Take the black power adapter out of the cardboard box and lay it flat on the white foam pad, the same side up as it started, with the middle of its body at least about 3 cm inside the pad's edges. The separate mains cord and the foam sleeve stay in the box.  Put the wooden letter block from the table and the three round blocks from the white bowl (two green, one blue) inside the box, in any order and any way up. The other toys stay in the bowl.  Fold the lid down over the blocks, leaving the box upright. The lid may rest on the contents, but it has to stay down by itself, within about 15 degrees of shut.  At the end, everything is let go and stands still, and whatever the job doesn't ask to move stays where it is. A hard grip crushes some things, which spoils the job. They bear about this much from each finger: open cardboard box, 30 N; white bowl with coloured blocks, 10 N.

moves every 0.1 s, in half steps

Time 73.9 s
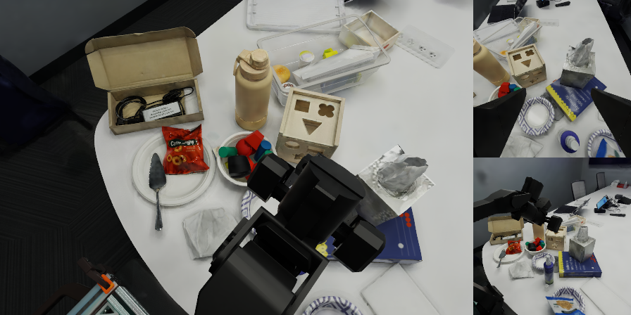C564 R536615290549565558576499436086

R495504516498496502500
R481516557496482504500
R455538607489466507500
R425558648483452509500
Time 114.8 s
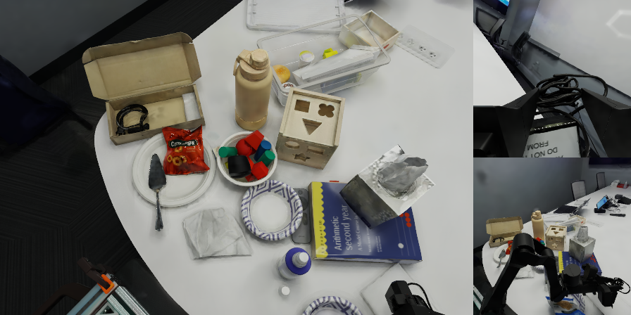C564 R602657237600497503502454411051

R497524514492488505490
R497526514491486507490
R497526514491486507490
R497528512491488507490
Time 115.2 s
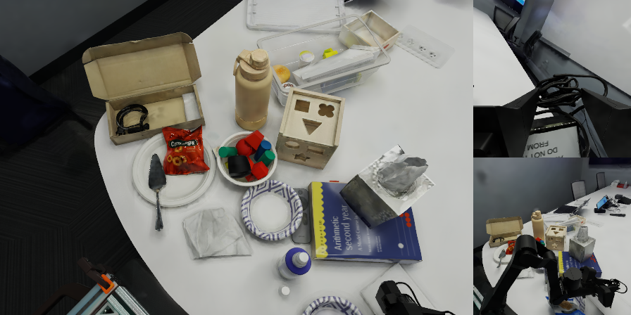C564 R601661239599502512511450414051

R505524506497494514490
R514524499502498522490
R512518497502500518490
R514516495502504518490
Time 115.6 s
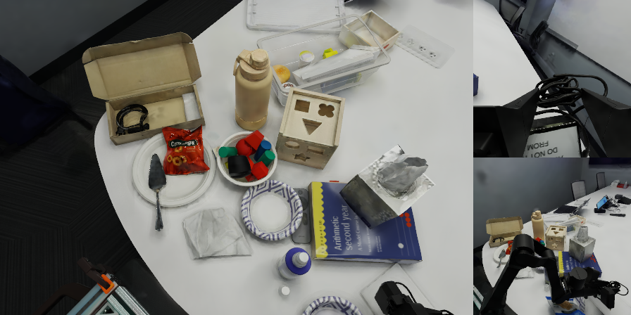C564 R602665239598513514519452414050

R519520492504508524490
R517520491506506525490
R517520489506506525490
R517522491506506527490
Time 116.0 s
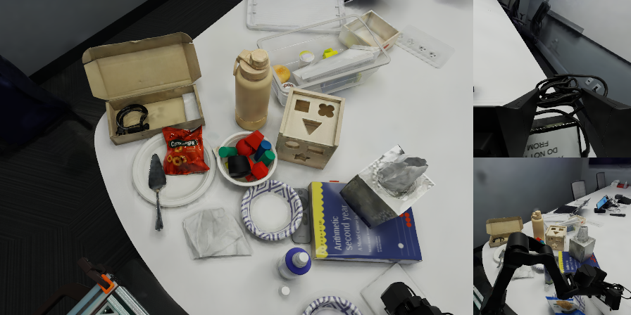C564 R606669238595529511523458412050

R517518491504508524490
R514522495504506526490
R514528495504504528490
R512524495502502524490
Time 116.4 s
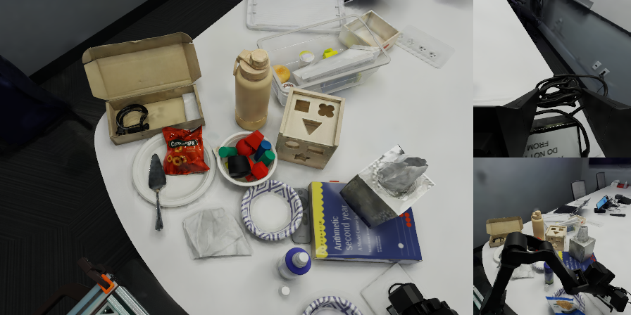C564 R609673237589545508526465410050

R512524495502504526490
R512530495501504530490
R510524495502504526490
R510526497502502524490
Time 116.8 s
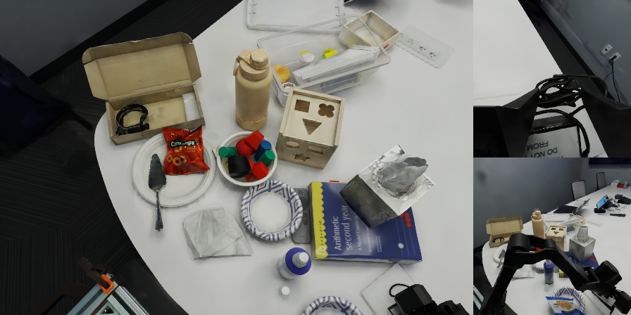C564 R612678236579560506529471409050

R510530497500502528490
R508526499500502526490
R506528499498502526490
R506530499498502528490
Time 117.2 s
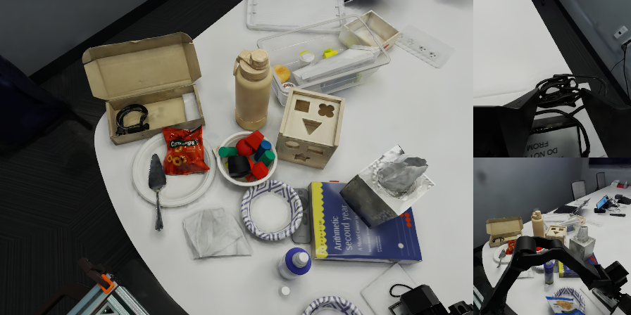C564 R613682236569572506532476409050

R504528498498502526490
R504528498498502526490
R504532498497502530490
R504528500498500526490
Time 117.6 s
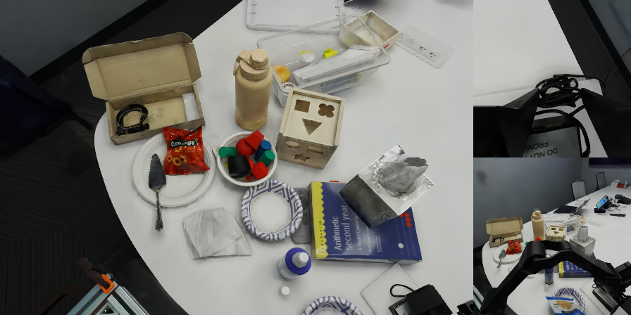C564 R614687235553585504536481409050

R502514498499500514490
R498508500
R496508498500500502516
R496508500500500502516
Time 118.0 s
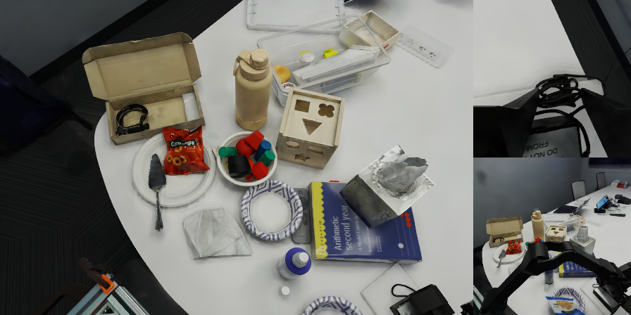C564 R615688235550586503536482409058

R496510500500500502516
R496506500
R498504502
R498504500
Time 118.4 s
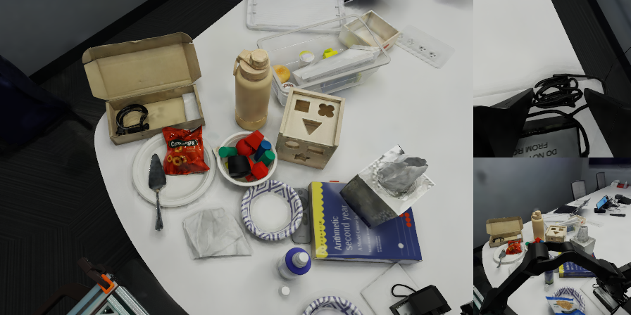C564 R615688235550586503536482409066

R498504498
hold
R498492500
R498478500
R498470500
R500468500
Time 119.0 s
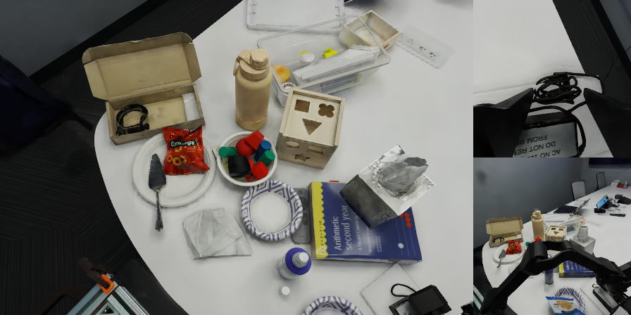C564 R613686235548587503537483409066

R504464502500500496489
R502464500500500498489
R502462500
R502460500500500498505
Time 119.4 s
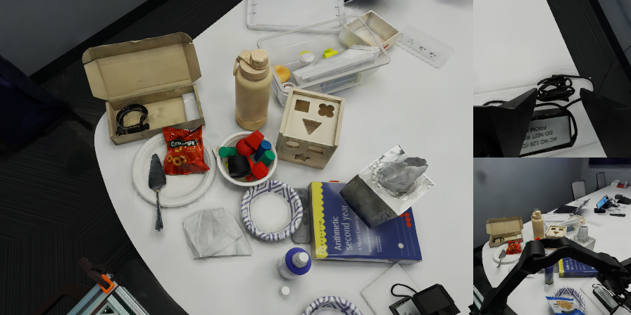C564 R613681235548587503537483409056

R504472500
R504470498500500496485
R502468500500500498485
R502462500
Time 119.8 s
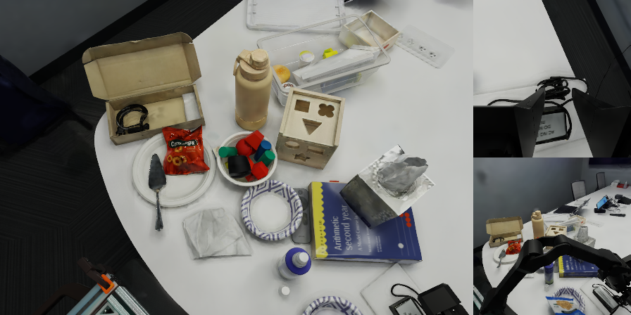C564 R613677235549587503537483409035

R504468500500500496506
R504482500
R504492500
R502494498
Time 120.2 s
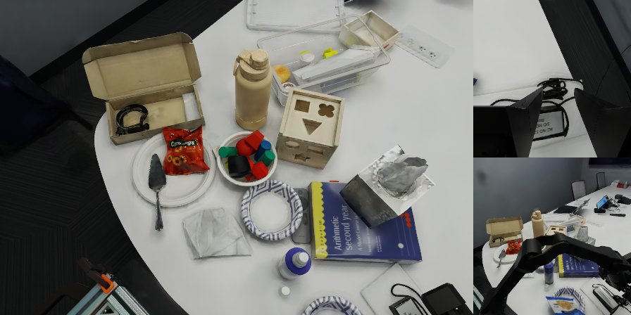C564 R613673235549587503537483409041

R504492498
R502494498
R504492500
R502496500
R502496500
hold
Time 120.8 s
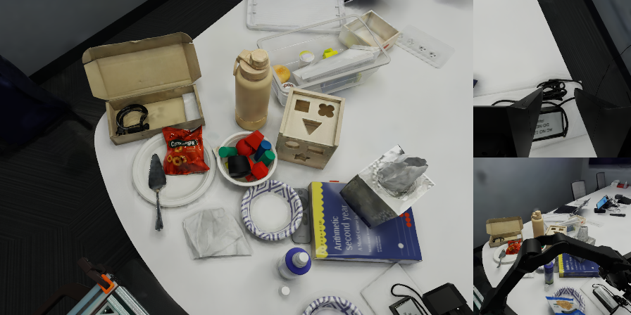C564 R614673235550587503537482409041

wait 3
R489498517502498504500
R458494565503488514500
R411490623506476525500
R362482663509468535500
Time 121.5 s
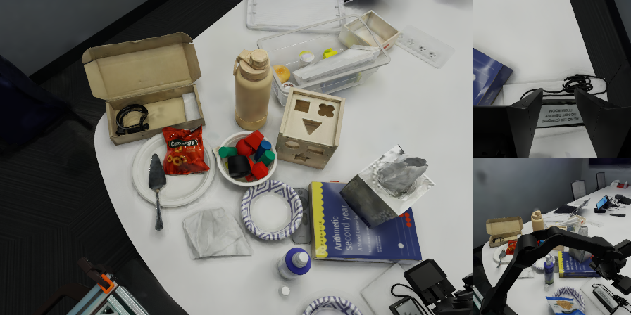C564 R606671247542590508545487412041

R321476672508464545500
R294470655504462549500
R287464622498464548500
R302464588494470542500
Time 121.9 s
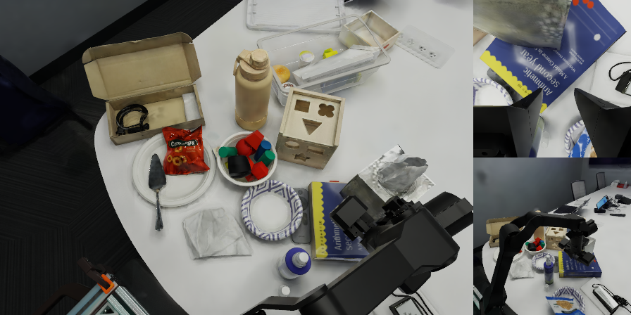C564 R562663280504598517568510427041

R341468553493478532500
R400480524496486520500
R457492506497494510500
R492498499
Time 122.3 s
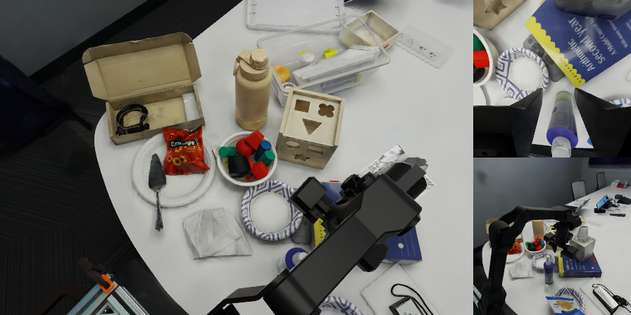C564 R545659285491599515572516433041

hold
hold
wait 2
R499502514
R494504552502496498500
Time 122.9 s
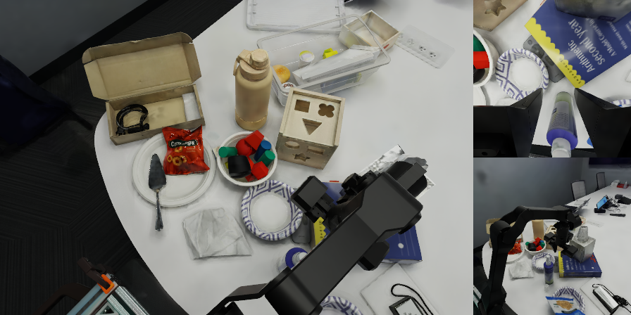C564 R545659288491599514573516433041

R481512601502492500500
R464520639504490500500
R445526658504490500500
R424530660504490500500
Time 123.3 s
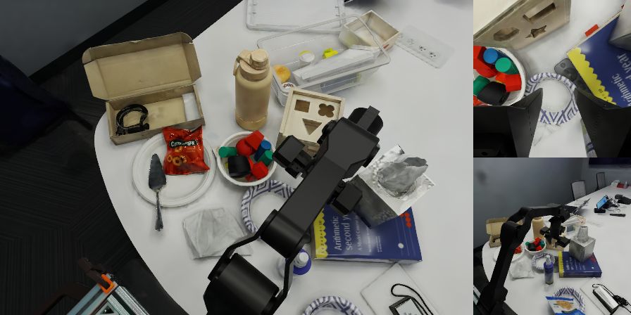C564 R537664315491598515577517439041

R416532643504490500500
R420530612504492502500
R444522568
R478508526
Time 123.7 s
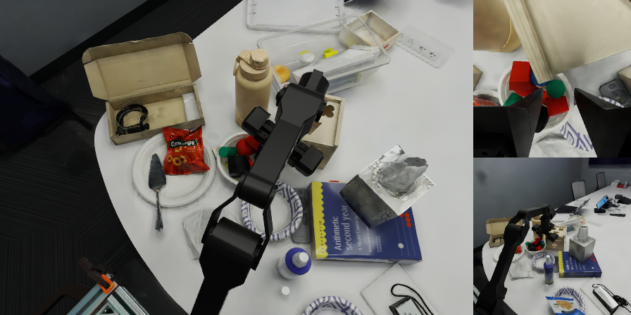C564 R523669334489598516580518442041

R498502504
hold
hold
hold
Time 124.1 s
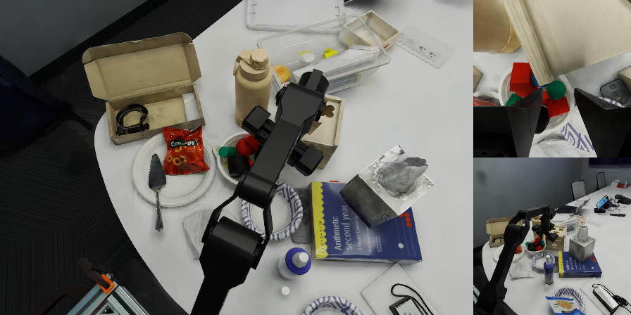C564 R524669334489598517579518442041

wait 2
R492510497
R486520495
R487522493498500502500
R490522497
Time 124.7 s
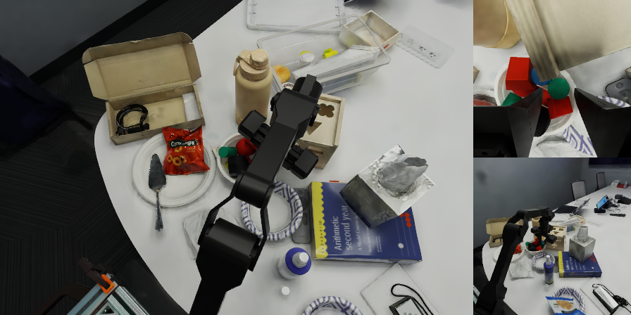C564 R522673333489598516580518442041

R492524499
R494520499
R496508500
hold
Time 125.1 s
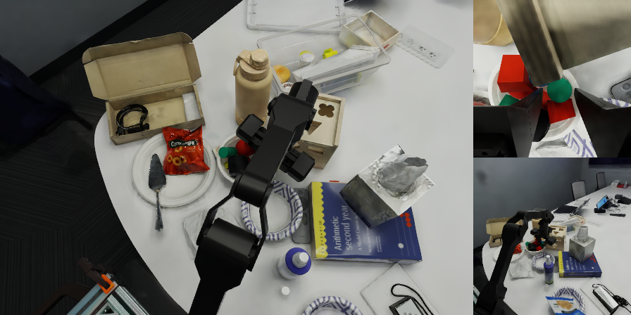C564 R520676333488598515580518442041

R500498500500502500495
R500498500500502500495
R500500500500500500492
R500500502500500500492
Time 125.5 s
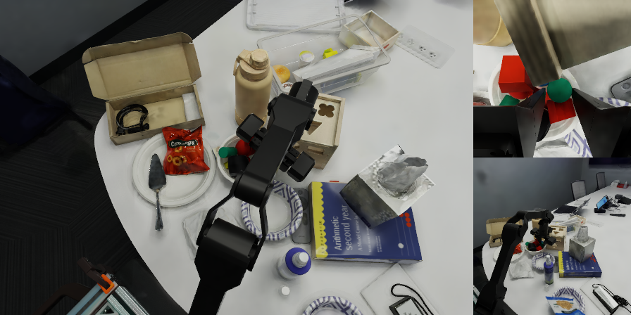C564 R520676333489598515579518442034

R500500500500500500492
R502500500500500500492
R500500500500500500495
R500500500500500500495
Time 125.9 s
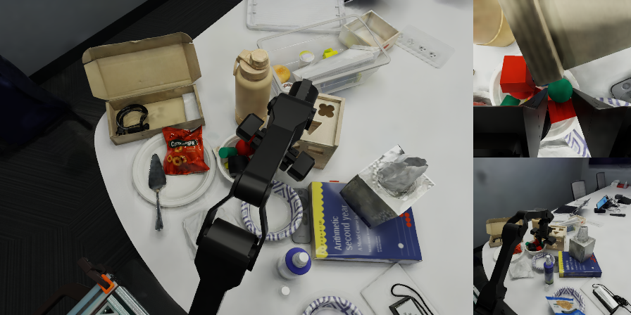C564 R520676333489598515579518442027

R502488498500500500506
R504478498
R506470501
R506478502
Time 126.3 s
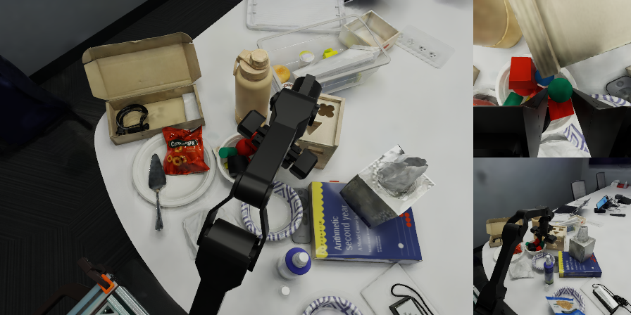C564 R521672333489598516579518442027

R502480500500496500500
R500478498500494498500
R500470496502492498500
R502472496502492498500
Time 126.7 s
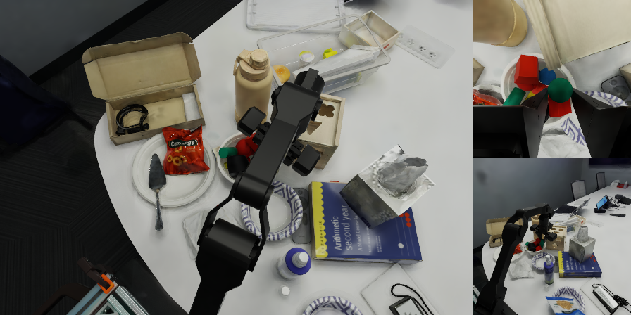C564 R521667332489598515582518445027

R499474494502488498500
R499472494502486498500
R497470492502482496500
R497472492502484496500
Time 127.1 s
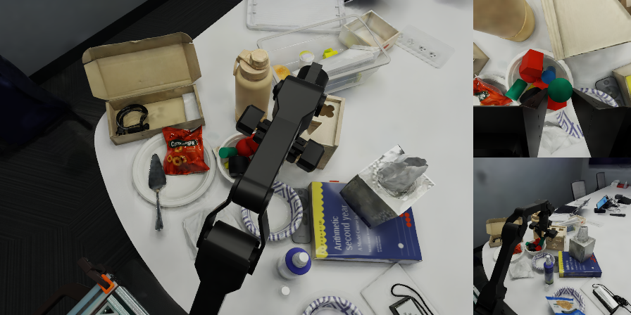C564 R521662331489598516587517454027

R497474494502484496500
R497472494500484498500
R499470492502484498500
R499480494502490498500
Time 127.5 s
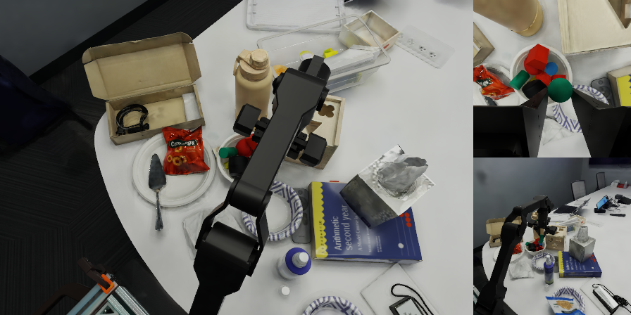C564 R521657330488598515591517463028

R498494498
hold
hold
hold
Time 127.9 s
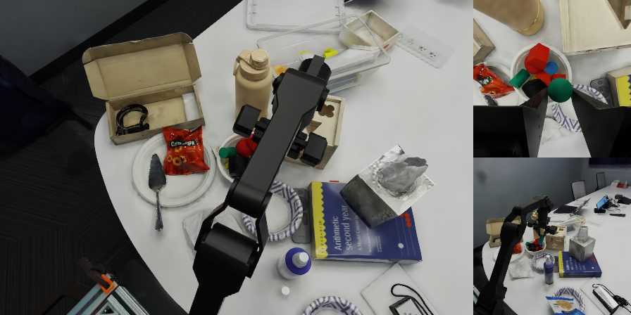C564 R521656329488598516592517464028

hold
R483500517502494496500
R431504552507478491500
R366506591515462483500
R321506601522452482500
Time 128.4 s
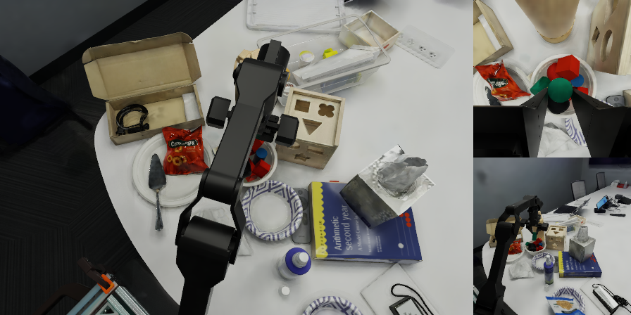C564 R508657339492598519597512478028

R322504583521456484500
R375500552515470489500
R446500520506488495500
R492500503
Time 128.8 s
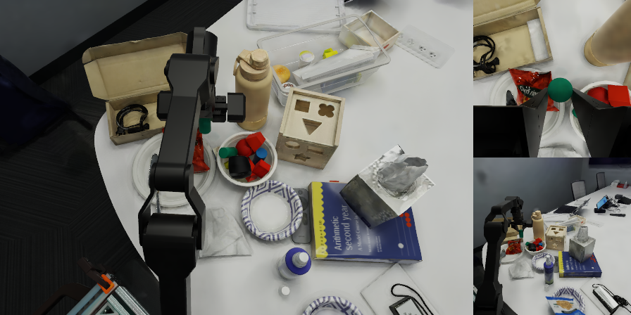C564 R482658351495596528600505501028

hold
hold
hold
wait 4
R489506513504498500500
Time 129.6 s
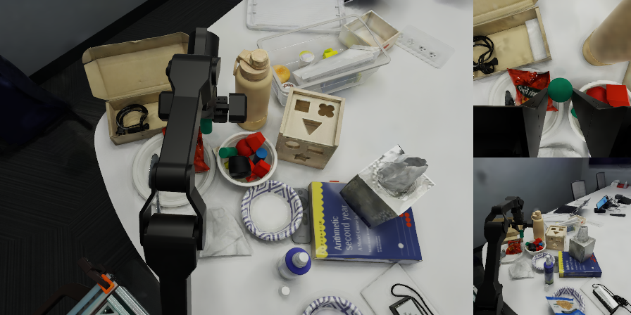C564 R482658351495596529600505501028

R455520538512494497500
R414536565520488496500
R387544575526484496500
R390540565524486498500
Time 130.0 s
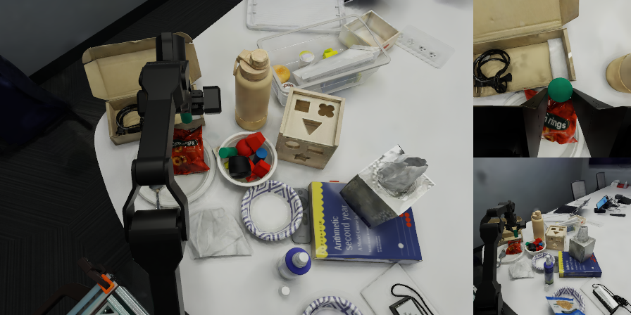C564 R465665363494591542599502510028

R422526542518490498500
R469512515508496499500
R498504504
hold
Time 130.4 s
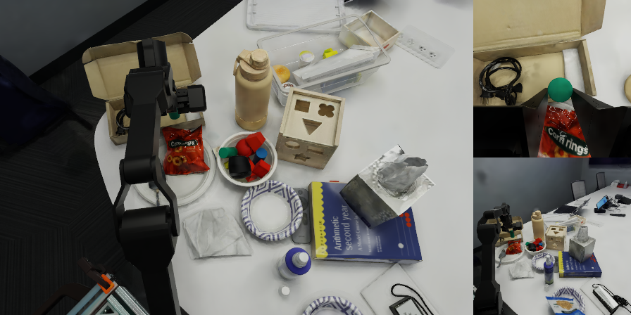C564 R458668366493588546599501513028

hold
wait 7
R500510502
R506522502
R506530502
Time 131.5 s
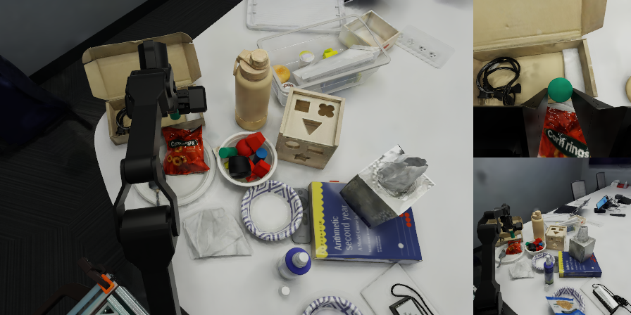C564 R459670367493588547599500513028

R504532502
R500530502
R500530500
R498518500
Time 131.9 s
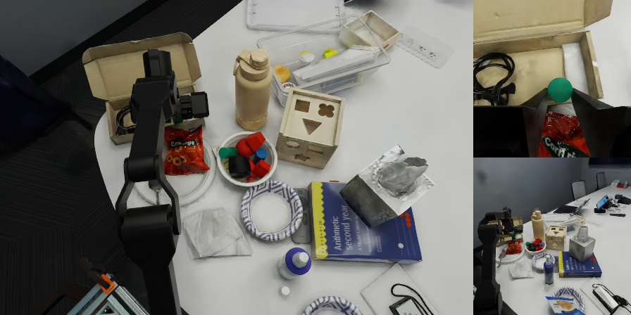C564 R459675367494588547599500513028

R500516500
R500520500
R500522500
R500522498
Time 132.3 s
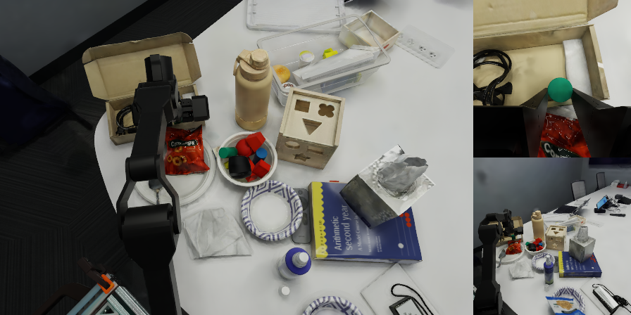C564 R459679367494588547599500513028

R500514500
R500506500
hold
R500502500500502500514
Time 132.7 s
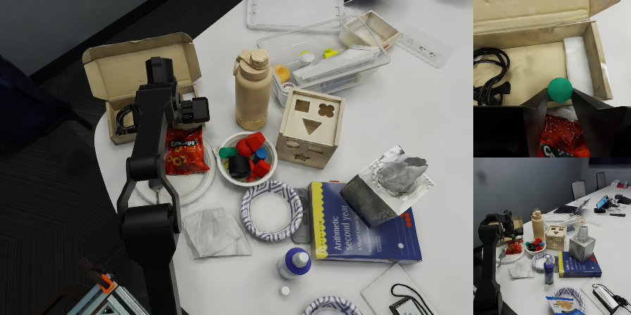C564 R459680367494588547599500513028

R500502500500502500513
R500500500500500500509
hold
hold
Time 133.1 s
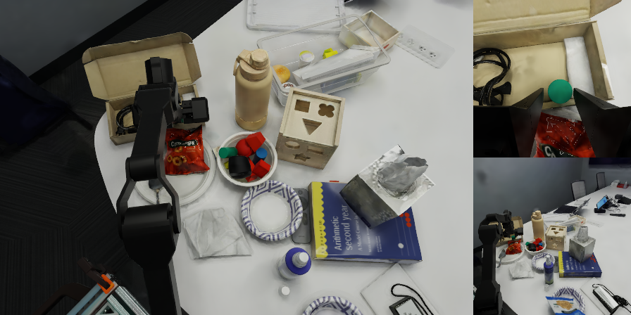C564 R459680367494588547599501513039

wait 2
R500488500
R500476498
R500474500
R500474500
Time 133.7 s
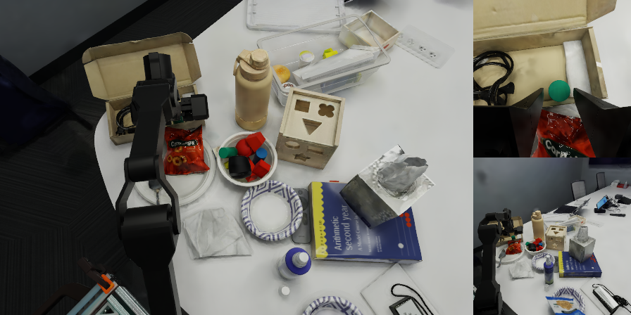C564 R459676367494588546599501513039

R500472500
R502474500
R500484500
R500496500
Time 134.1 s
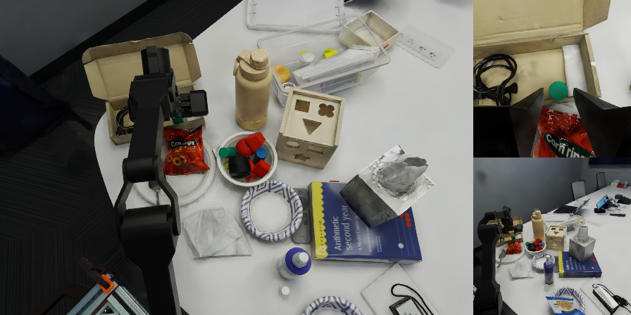C564 R459673367494588546599501513039

hold
hold
R516496497500502502500
R560490483498506504500
R614484461496510506500
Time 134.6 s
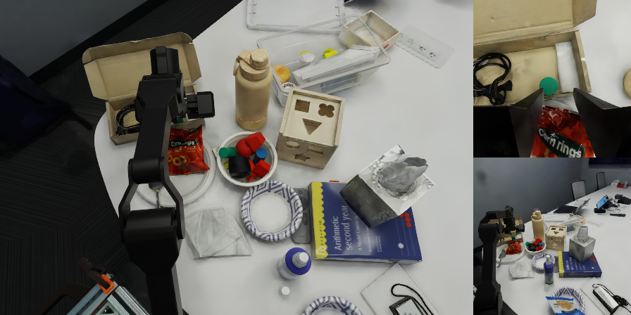C564 R463672365493589546599502511039

R652480439494512505500
R664478415495514508500
R657478401497514510500
R629486397497514510500
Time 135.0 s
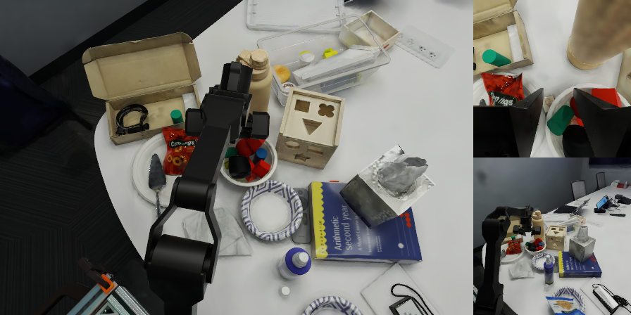C564 R498667347492590544600509499039

R596490412499512508500
R555494442499508506500
R520498478
R502498496
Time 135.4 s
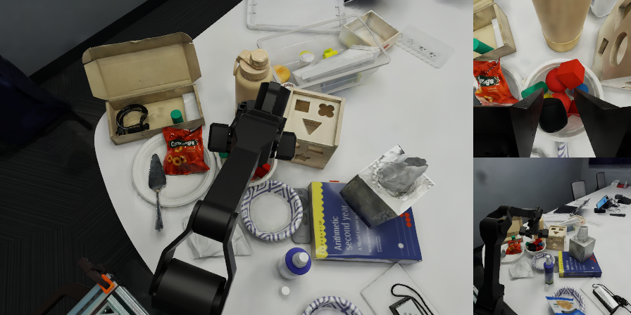C564 R507665337491589544599512494039

hold
hold
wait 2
R522516496
R561548489500500502500
